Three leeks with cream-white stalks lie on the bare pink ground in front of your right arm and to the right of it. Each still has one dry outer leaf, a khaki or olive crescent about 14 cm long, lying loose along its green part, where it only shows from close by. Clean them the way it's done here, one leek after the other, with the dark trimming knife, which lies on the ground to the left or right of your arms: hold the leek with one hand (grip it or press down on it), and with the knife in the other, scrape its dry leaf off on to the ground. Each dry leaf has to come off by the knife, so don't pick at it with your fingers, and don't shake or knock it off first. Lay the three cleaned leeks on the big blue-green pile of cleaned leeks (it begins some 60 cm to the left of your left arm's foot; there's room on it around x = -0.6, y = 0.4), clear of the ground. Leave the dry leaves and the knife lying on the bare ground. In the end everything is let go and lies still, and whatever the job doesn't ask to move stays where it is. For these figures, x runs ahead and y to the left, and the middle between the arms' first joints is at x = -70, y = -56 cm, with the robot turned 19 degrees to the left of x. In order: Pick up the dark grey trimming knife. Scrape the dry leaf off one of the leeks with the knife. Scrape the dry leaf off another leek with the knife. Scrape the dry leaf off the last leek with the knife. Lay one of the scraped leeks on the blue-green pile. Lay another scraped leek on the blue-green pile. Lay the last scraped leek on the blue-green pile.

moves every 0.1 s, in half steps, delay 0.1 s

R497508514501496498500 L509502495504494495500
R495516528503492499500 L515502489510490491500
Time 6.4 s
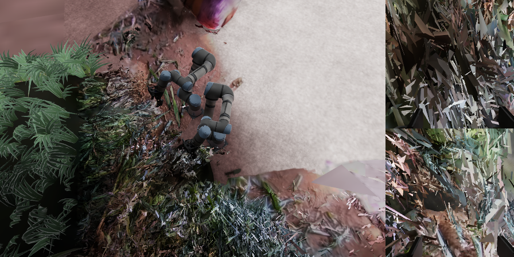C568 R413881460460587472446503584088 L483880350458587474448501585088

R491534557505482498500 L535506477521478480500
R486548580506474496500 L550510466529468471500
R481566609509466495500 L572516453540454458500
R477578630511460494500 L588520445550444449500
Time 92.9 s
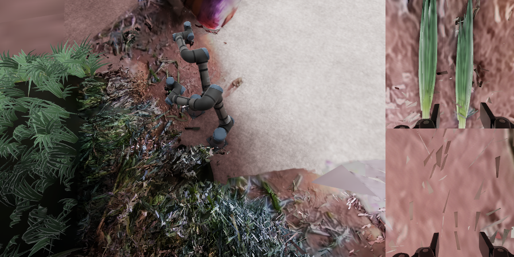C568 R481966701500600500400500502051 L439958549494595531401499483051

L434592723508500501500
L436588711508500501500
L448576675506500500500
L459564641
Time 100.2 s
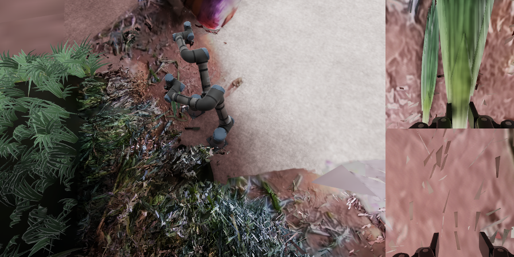C568 R481966701500600499400500502051 L441946538495597524402500481022

L575402272490498498490
L578402270492498499490
L581404272492496499490
L583406273493496497490
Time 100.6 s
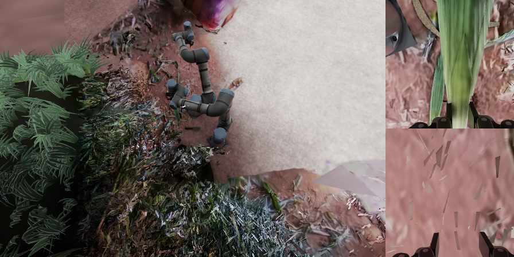C568 R481966701500600499400500502051 L449934510496598520402500480022

L585408273493496497490
L587410274493498497490
L589412273494498498490
L589416273494498500490
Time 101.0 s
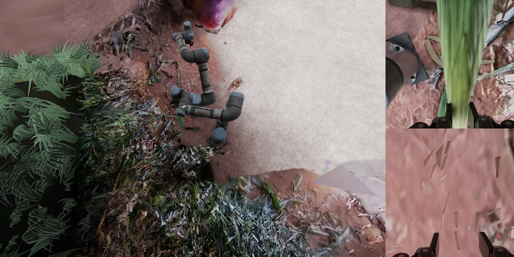C568 R481966701500600499400500502051 L459922482496598517402500479022

L590422271494498500490
L591428269494498500490
L592436267
L590442267
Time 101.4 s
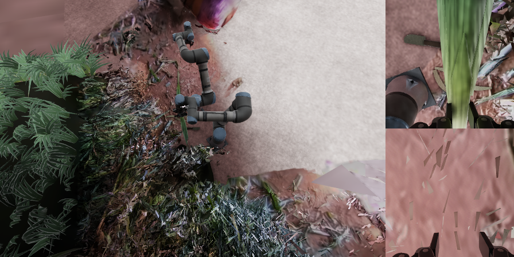C568 R481966701500600499400500502051 L469912454496599515402500478022

L589450264
L589456264
L589464262
L590468260
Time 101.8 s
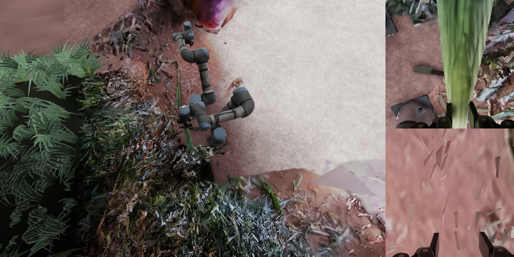C568 R481966701500600499400500502051 L480906425497599514402500478022

L592470261
L595474260
L598476261496500499490
L601478260494500498490
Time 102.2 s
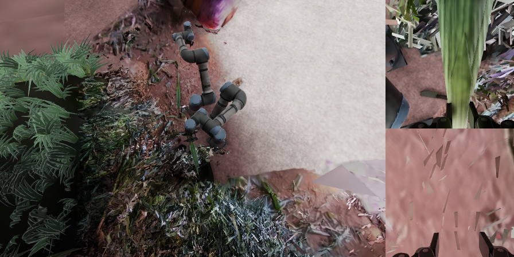C568 R481966701500600500400500502051 L490902396497599514402500478022

L605482260493500497490
L609484261491500496490
L612486260488500497490
L614488261488500497490
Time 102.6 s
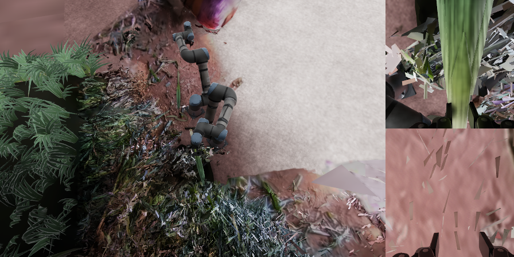C568 R481966701500600500400500502051 L502900368498599511402500478022

L614492259488500497490
L614496259488500497490
L612500258488498497490
L612504258486498497490
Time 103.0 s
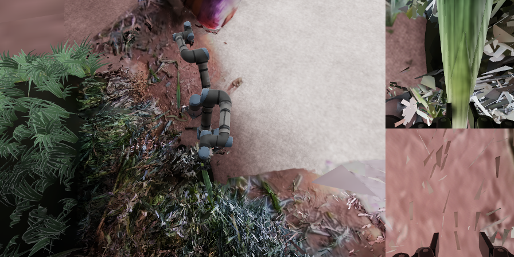C568 R481966701500600500400500502051 L515899339498600506402500478022

L612508258486500497490
L613510257486500497490
L611514256486500497490
L611516256486500497490
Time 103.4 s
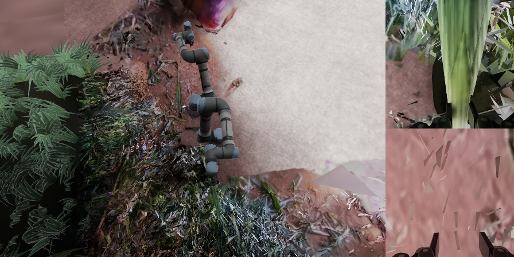C568 R481966701500600500400500502051 L528899311500600501403500478022

L609520257484500496490
L609522257484500496490
L607528256484500496490
L604532257484500496490
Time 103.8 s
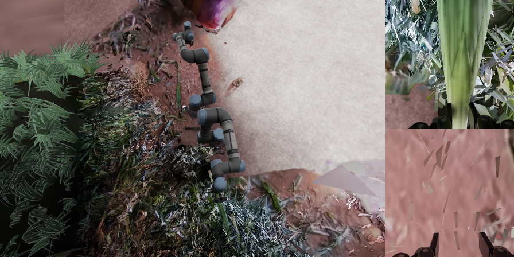C568 R481966701500600500400500502051 L541901282501600495402500478022

L601540256486500497490
L598546257486500497490
L595556258486500497490
L593562259488500497490
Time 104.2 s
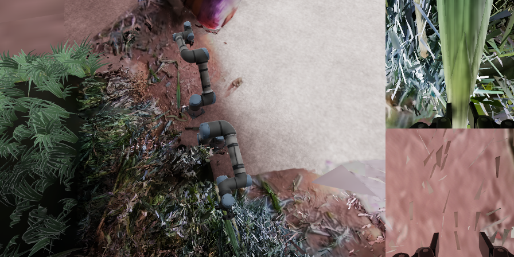C568 R481966701500600500400500502051 L553905253502599489402500478022

L585568269488500497490
L578572279490500498490
L564566315493500497490
L551558348494500498490
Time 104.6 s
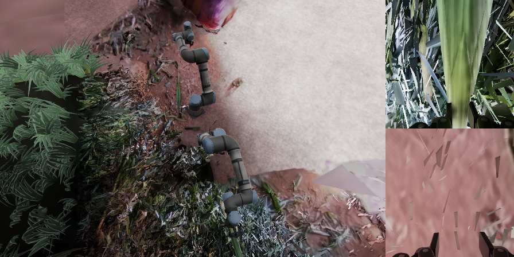C568 R481966701500600500400500502051 L563912225503599484402500478022

L534542397
L523528436
L514518465
L507512481
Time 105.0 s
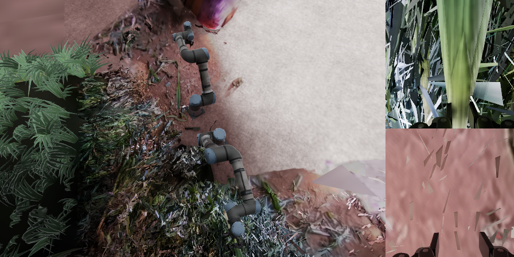C568 R481966701500600500400500502051 L568917211504598482402500478022

L504508491
L502506494
L501504496
hold
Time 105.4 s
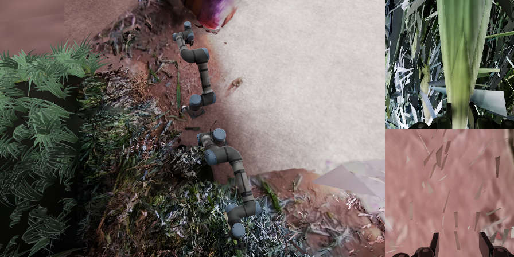C568 R481966701500600500400500502051 L568918209504598482402500478022

hold
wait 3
L501518492
L505536483
L509564467
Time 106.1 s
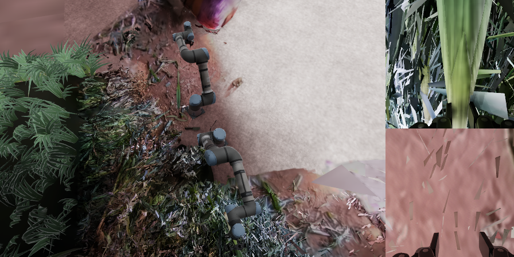C568 R481966701500600500400500502051 L568919209504598482402500478022

L511586455
L512590453
L511586455
L508574462
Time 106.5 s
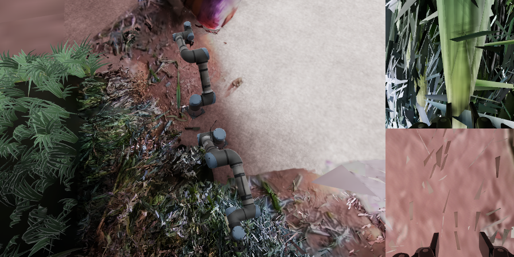C568 R481966701500600500400500502051 L570928204504598482402500478022

L506566468
L505558476
L504550480500498500490
L503536486500498500529
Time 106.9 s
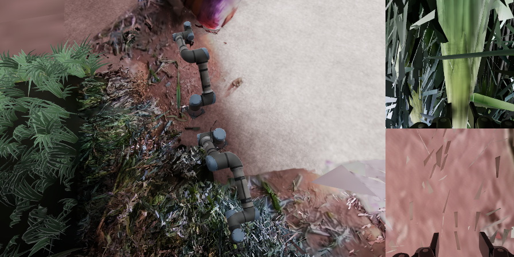C568 R481966701500600500400500502051 L570936200504598482402500478022

L501524492500498500529
L500514496500500500529
L499508497500500500529
L498506499502500501526
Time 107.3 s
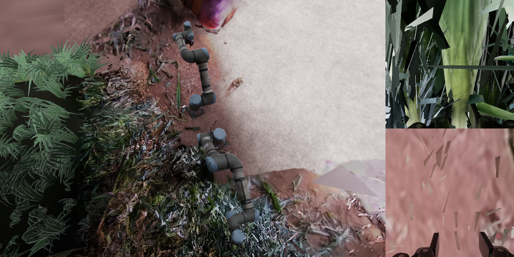C568 R481966701500600500400500502051 L571939199504598482403500477034

L498504499502500501508
hold
hold
hold
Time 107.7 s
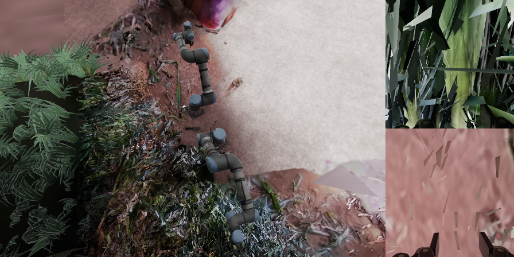C568 R481966701500600500400500502051 L571940199504598483403500477051

hold
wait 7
L499476508
L499452514
L492410538
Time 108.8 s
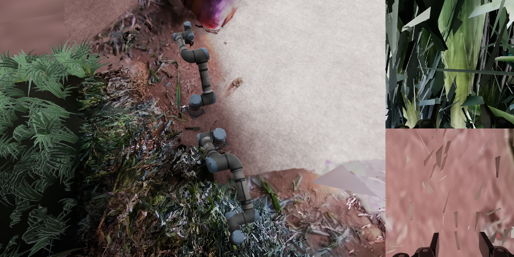C568 R481966701500600500400500502051 L571939199504598483403500477051

L484374556
L469366602
L451374640502500501500
L435400681
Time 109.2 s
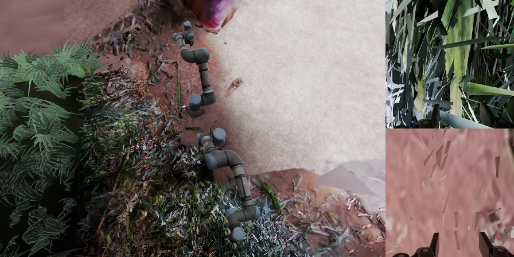C568 R481966701500600500400500502051 L569927205504598483403500477051

L425424707506500502500
L416442723506500502500
L412456730506500502500
L408464734508500501500
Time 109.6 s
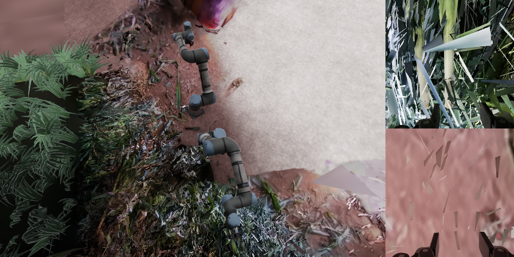C568 R481966701500600500400500502051 L560916228503599485403500477051

L405468736510500502500
L403472735510500502500
L402474737512500503500
L401476736512500503500
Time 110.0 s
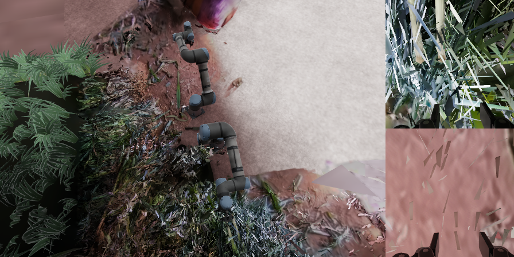C568 R481966701500600500400500502051 L549912256503599488403500477051

L401478736514500503500
L399480735514500503500
L399482735514500503500
L399486735514500503500
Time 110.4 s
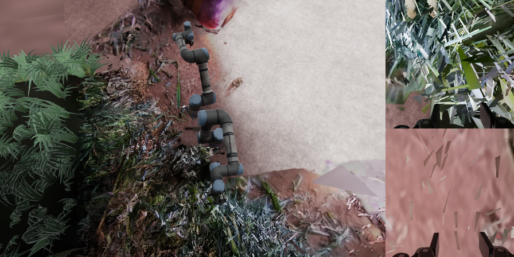C568 R481966701500600500400500502051 L537909284501600493403500477051

L399488735514500503500
L399492735512500503500
L399494735512500503500
L399498735510500502500
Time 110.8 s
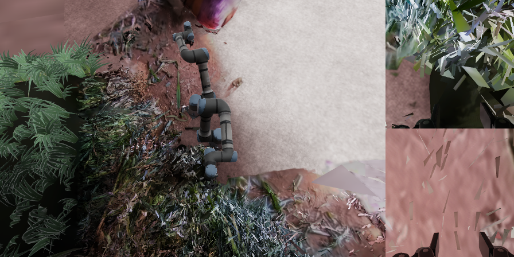C568 R481966701500600500400500502051 L524907312500600499403500477051

L401500736510500502500
L401504736510500502500
L403506735510500502500
L405512736512500503500
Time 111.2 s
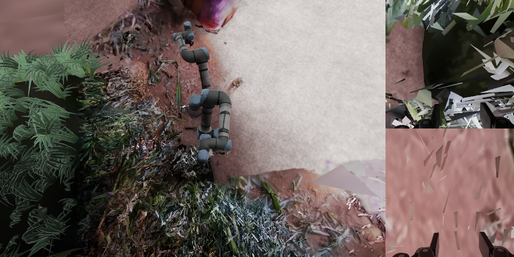C568 R481966701500600500400500502051 L511907340499600503403500477051

L407516736512500503500
L409522737512502503500
L411526738510502502500
L415532737510504502500
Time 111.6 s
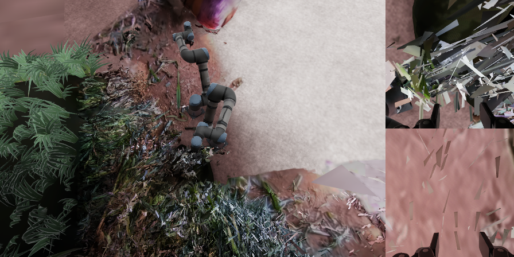C568 R481966701500600500400500502051 L499909368498600507403500477051

L417536738510506502500
L421542738510510502500
L421544738508510501500
L423550738508512501500
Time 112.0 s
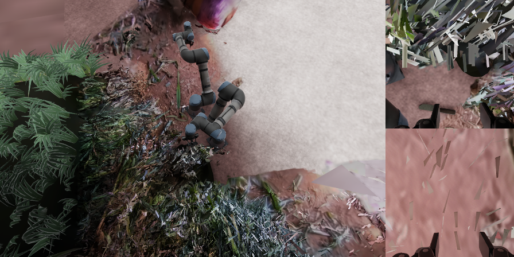C568 R481966701500600500400500502051 L489913397497599512402500480051

L425552739509512499500
L428558738509512499500
L430560739509512499500
L431562740508512501500
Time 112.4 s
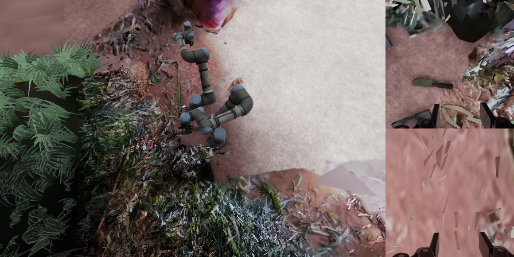C568 R481966701500600500400500502051 L479919425498599515401500485051

L433564740508512501500
L435566741510512502500
L440568741510512502500
L441570741510512502500
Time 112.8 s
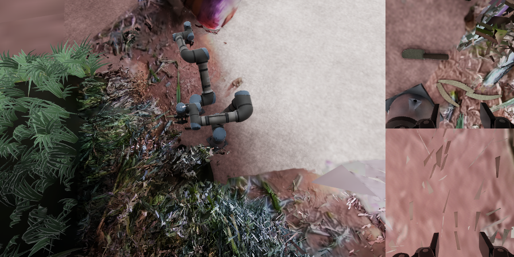C568 R481966701500600499400500502051 L470927453498598519401500490051

L446570741510512502500
L450574741508510501500
L454576742506508500500
L460580742504506500500
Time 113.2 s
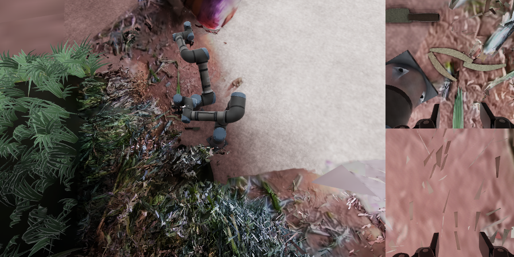C568 R481966701500600499400500502051 L463935481498597523400500494051

L465582742504504500500
L471586742
L474588739
L481590740
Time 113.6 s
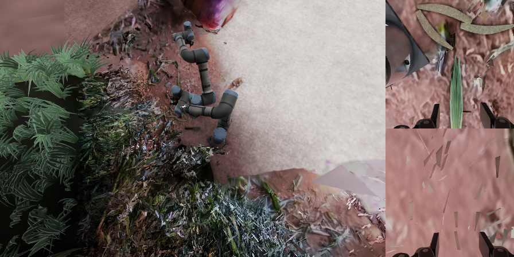C568 R481966701500600499400500502051 L458945510499597524400500496051

L483592739503500499500
L488594738
L490596739504500500500
L492596738
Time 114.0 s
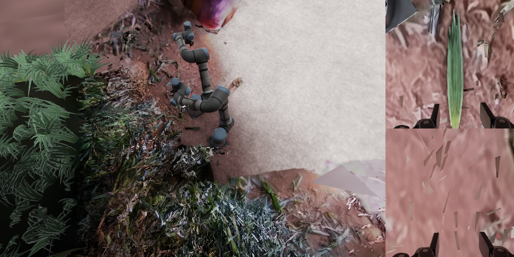C568 R481966701500600499400500502051 L456955539499597525400500497051

L492596738
L494592723
L493586710
L494572674
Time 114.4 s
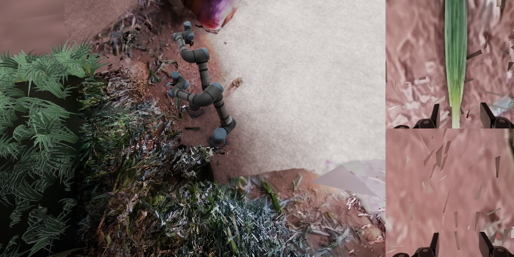C568 R481966701500600499400500502051 L455966567499596527400500497051

L496560640
L498542594
L499526558
L501514530
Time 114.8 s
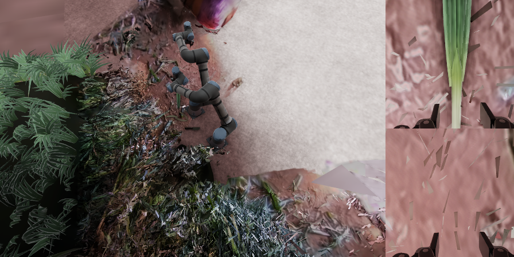C568 R481966701500600499400500502051 L454974585499596527400500497051

L500508515
L500504506
hold
hold
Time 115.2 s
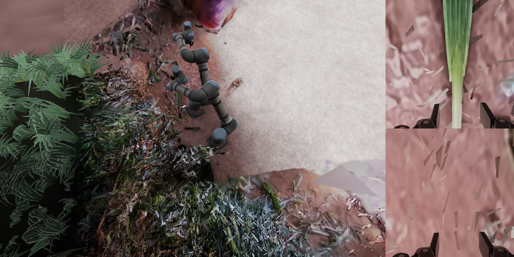C568 R481966701500600499400500502051 L454975588499596527400500497051

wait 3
L499516502
L500534506502500501500
L498562516
L498588523
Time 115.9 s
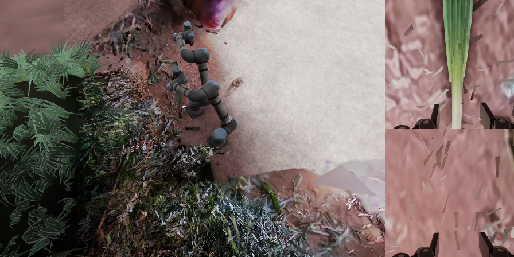C568 R481966701500600499400500502051 L454977588499596527400500497051

L501592526
L501588526
L499576523
L500568522
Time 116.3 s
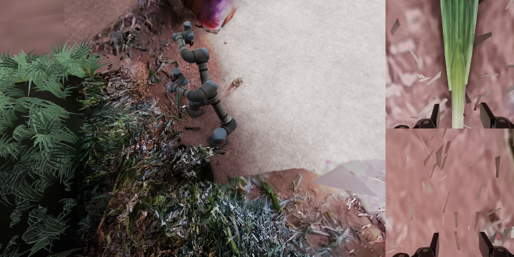C568 R481966701500600499400500502051 L454987590499596527400500497051

L499558519
L500552517
L499536513
L501524509
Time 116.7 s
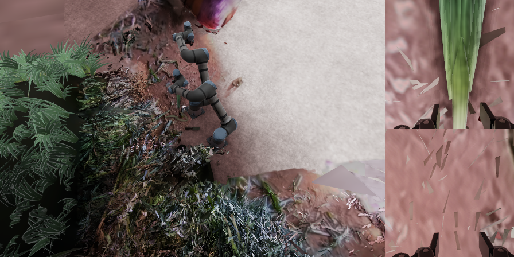C568 R481966701500600499400500502051 L454994593499596527400500497051

L500512506
L500506504
L499502504502500501460
L499502502502500501460
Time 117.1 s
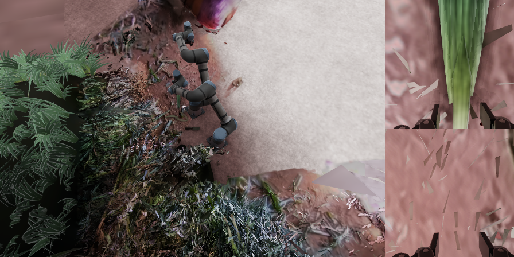C568 R481966701500600499400500502051 L454997593499596527400500497051

L499500502502500501460
hold
L503502499500500500460
L501502498500500500476
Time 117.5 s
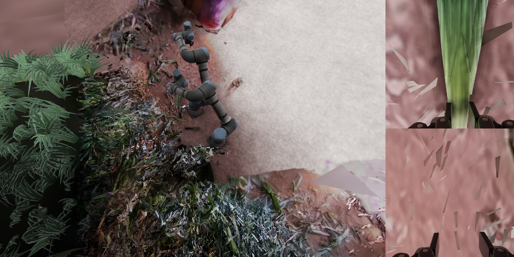C568 R481966701500600499400500502051 L453997594499596528400500497023

L501502498500498500478
L501500498500500500478
L501500498500500500478
hold
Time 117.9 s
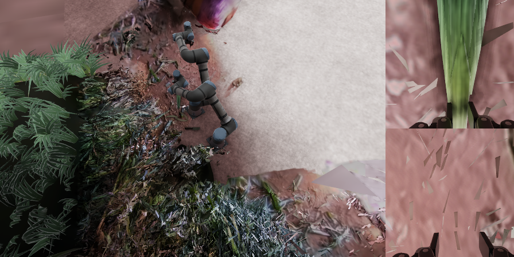C568 R481966701500600499400500502051 L453997594499596528400499496022

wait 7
L504476491496500499490
L505450483
L506406462492498499490
L506362446490498498490
L505338412487498499490
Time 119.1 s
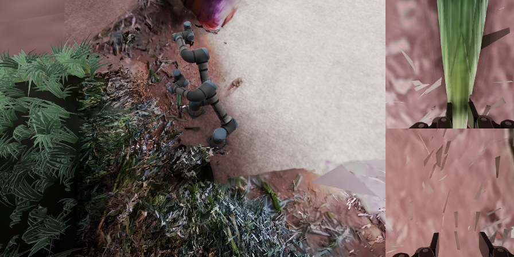C568 R481966701500600499400500502051 L454992592499596527400500496022

L504324381487496499490
L501332344487496499490
L498342314487494499490
L495356294489492500490
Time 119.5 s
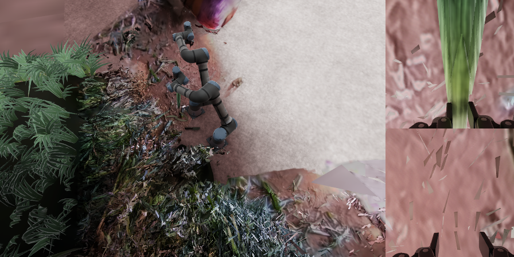C568 R481966701500600499400500502051 L455973579500598522400501495022

L494364281489492500490
L497370273489492500490
L498374269489492500490
L504378265489492500490
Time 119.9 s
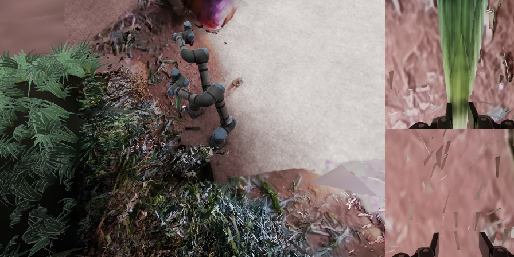C568 R481966701500600499400500502051 L454957553499599517400501492022

L509380265489492500490
L518384264489492500490
L524386264489490500490
L533388264490490498490
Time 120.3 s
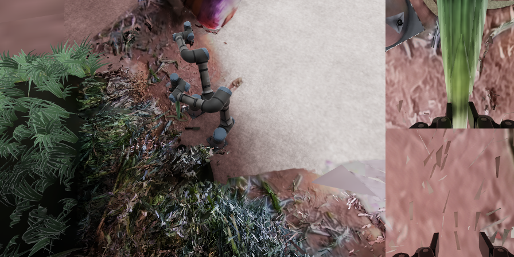C568 R481966701500600499400500502051 L455942525499599513401500488022

L539390264492490499490
L549394266492490499490
L556396266492490499490
L565402265492490499490
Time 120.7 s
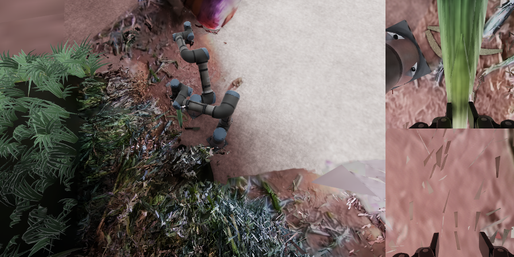C568 R481966701500600499400500502051 L459929497499600509401500484022

L571406266492492499490
L575412265494492500490
L577416266494492500490
L580424265494492500490
